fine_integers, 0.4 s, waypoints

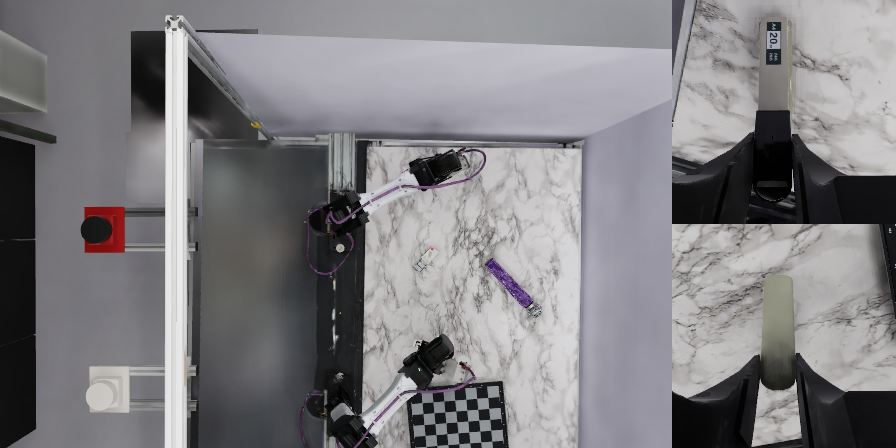R 291 -106 115, 47 -11 -88, -25 -97 -1, 28. L 266 444 109, 28 13 -95, 44 -90 1, 28. Camera 52 286 1995, -3 0 -100, 100 1 -3
29109,-10615,11516,29662,-3772,7642,2780,26577,44446,10877,-29616,-6910,-4764,2783

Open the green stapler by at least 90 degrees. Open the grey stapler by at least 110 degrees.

29630,-10367,11697,30818,-3109,2724,1640,28140,43474,12422,-30201,-8069,-617,1514
